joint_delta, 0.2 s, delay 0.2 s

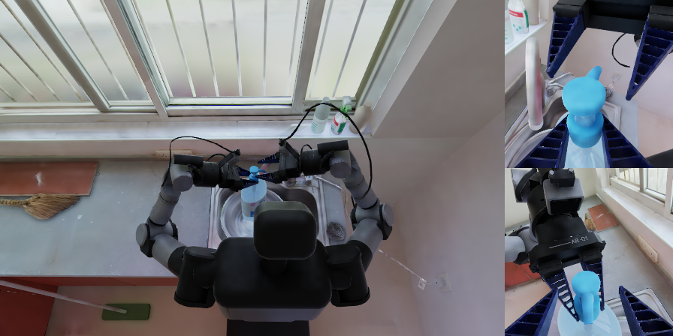R joints -53 -44 9 -113 -105 70 -100, 358 32 608, 6 96 -27, 95 -14 -27, 68. L joints -37 48 4 -120 103 79 101, 344 46 556, 13 -91 -40, -93 -25 26, 34. Camera -132 39 1575, 45 2 -89, 0 -100 -2

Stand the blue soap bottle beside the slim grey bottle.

R489519527496526480512446 L500500501500499500500466
